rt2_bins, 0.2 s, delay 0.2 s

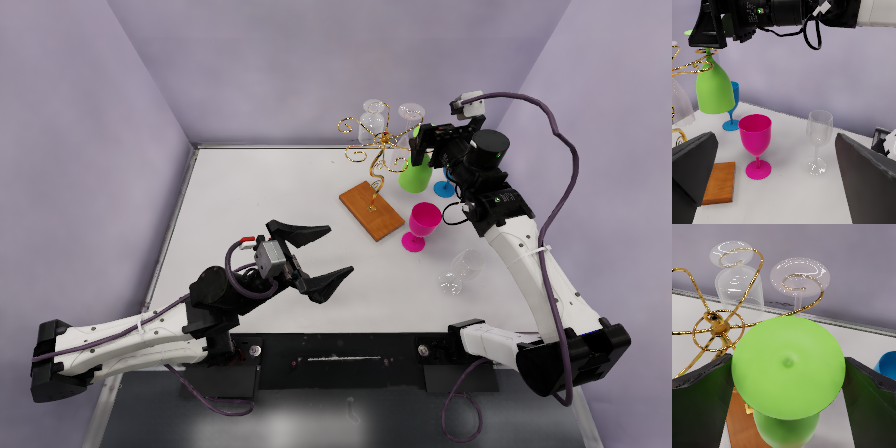R 403 -209 377, 97 23 -9, 23 -97 -1, 75. L 126 10 368, 43 -84 33, -89 -45 3, 85. Camera -110 10 853, 51 0 -86, 0 -100 0

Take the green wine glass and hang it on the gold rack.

0 136 124 133 128 124 126 71 128 128 128 128 128 128 0
